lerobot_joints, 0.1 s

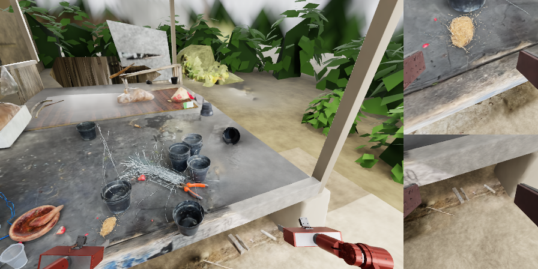R joints 112 -79 -86 -79 17 55 -10, 601 -384 146, 73 4 -68, 4 -100 -1, 94. L joints -79 -88 104 -102 18 44 -22, 552 409 106, 76 2 -65, 1 -100 -2, 94. Torso joints 555. Base. Head 0 28. Camera 100 1 854, 87 -1 -49, 0 -100 2
{"right_j1.pos": 112.2, "right_j2.pos": -78.5, "right_j3.pos": -86.2, "right_j4.pos": -78.6, "right_j5.pos": 17.2, "right_j6.pos": 55.4, "right_j7.pos": -9.8, "right_grip.pos": 100, "left_j1.pos": -79.2, "left_j2.pos": -87.9, "left_j3.pos": 104.0, "left_j4.pos": -101.7, "left_j5.pos": 17.9, "left_j6.pos": 43.8, "left_j7.pos": -21.5, "left_grip.pos": 100, "t1.pos": 554.5, "forward.pos": 0.0, "left.pos": 0.0, "turn_left.pos": 0.0, "pan.pos": 0.0, "tilt.pos": 28.2}

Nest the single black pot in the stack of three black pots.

{"right_j1.pos": 112.2, "right_j2.pos": -78.5, "right_j3.pos": -86.2, "right_j4.pos": -78.6, "right_j5.pos": 17.2, "right_j6.pos": 55.3, "right_j7.pos": -9.8, "right_grip.pos": 99, "left_j1.pos": -79.2, "left_j2.pos": -87.9, "left_j3.pos": 104.0, "left_j4.pos": -101.7, "left_j5.pos": 17.9, "left_j6.pos": 43.8, "left_j7.pos": -21.5, "left_grip.pos": 100, "t1.pos": 554.5, "forward.pos": 8.7, "left.pos": 4.2, "turn_left.pos": -0.8, "pan.pos": 0.0, "tilt.pos": 28.2}
